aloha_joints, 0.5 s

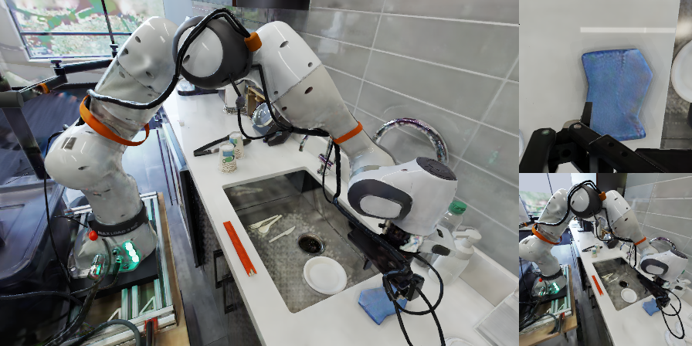R joints -14 42 -21 -96 18 136 -46, 572 -372 235, 0 -3 -100, -3 100 -3, 89. Camera 127 -585 811, 34 75 -57, 92 -38 5
[-0.249, 0.726, -0.364, -1.681, 0.314, 2.380, -0.798, 1.00]

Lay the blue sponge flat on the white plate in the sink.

[-0.313, 0.799, -0.342, -1.550, 0.339, 2.304, -0.824, 1.00]
